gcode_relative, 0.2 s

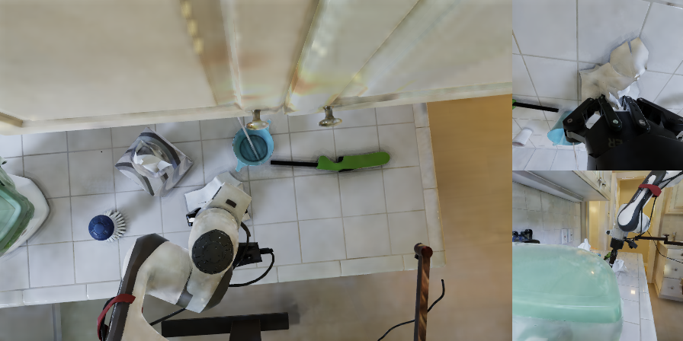R 550 -80 33, 20 3 -98, -15 99 0, 33. Camera 559 -164 1058, 7 -1 -100, -7 -100 1

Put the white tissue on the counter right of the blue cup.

G91 G1 X-19.1 Y0.3 Z-0.1 A0.0 B-0.1 C0.9 S0.2
